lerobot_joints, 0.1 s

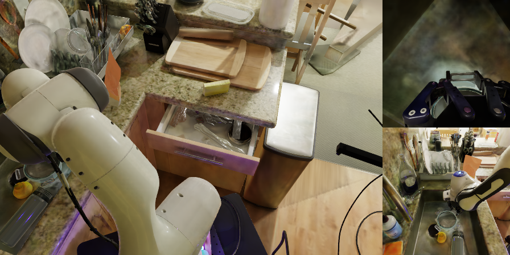R joints 34 45 -4 -104 7 149 -76, 554 313 47, 0 0 -100, -99 -17 0, 51. Camera -162 22 1003, 57 -21 -80, -33 -94 1
{"j1.pos": 33.8, "j2.pos": 45.3, "j3.pos": -4.2, "j4.pos": -104.0, "j5.pos": 6.9, "j6.pos": 149.3, "j7.pos": -76.0, "grip.pos": 57}

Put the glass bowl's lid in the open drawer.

{"j1.pos": 34.2, "j2.pos": 44.9, "j3.pos": -4.5, "j4.pos": -104.4, "j5.pos": 6.7, "j6.pos": 149.3, "j7.pos": -75.6, "grip.pos": 13}
